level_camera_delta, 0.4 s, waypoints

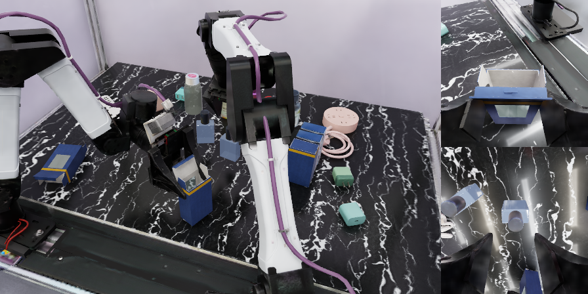R 23 511 773, 22 90 36, 86 -1 -51, 55. L -57 549 563, 73 7 -68, -69 2 -73, 62. Camera 651, 0 63 78, 100 0 0

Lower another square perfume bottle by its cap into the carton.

R500501500500500500500 L492516504497499500495
